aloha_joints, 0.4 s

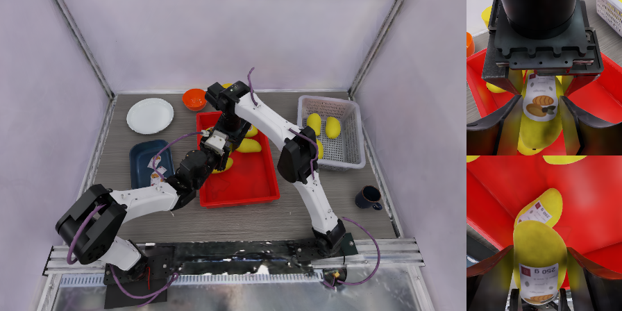R joints 36 132 133 -83 7 70, 365 -18 144, 17 -1 -98, -55 -83 -9, 54. L joints -49 88 40 39 -15 4, 331 2 180, 83 -54 -16, -56 -82 -11, 41. Camera -162 21 923, 52 -6 -85, -11 -99 0
[-0.849, 1.531, 0.694, 0.678, -0.267, 0.075, 0.46, 0.631, 2.313, 2.330, -1.453, 0.121, 1.228, 0.62]

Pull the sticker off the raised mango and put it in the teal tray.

[-0.862, 1.465, 0.732, 0.575, -0.283, 0.070, 0.00, 0.632, 2.301, 2.319, -1.445, 0.120, 1.231, 0.17]
